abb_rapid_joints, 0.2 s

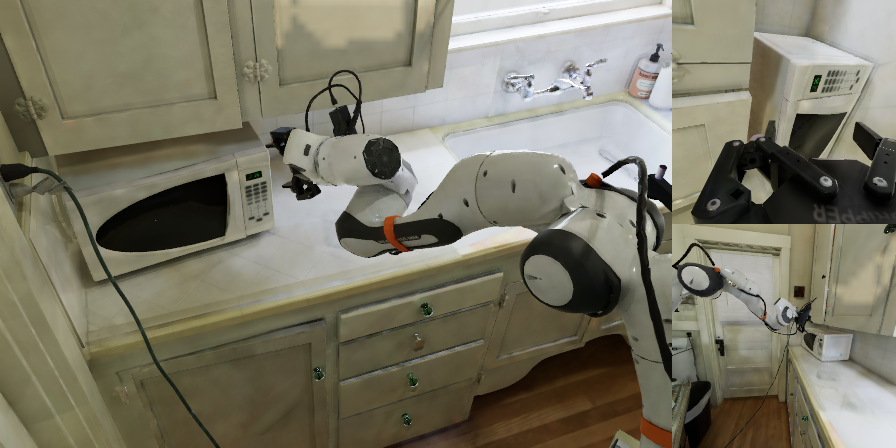R joints -18 35 7 -87 -34 181 -62, 878 -134 323, 85 -13 -51, -50 8 -86, 86. Camera 158 572 1075, 46 -58 -68, -78 -62 0
MoveAbsJ [-18.0,34.8,7.3,-86.8,-33.8,181.4,-61.7], vmax, fine, tool0;
g_MoveTo 86.3;

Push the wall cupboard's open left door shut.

Stop;
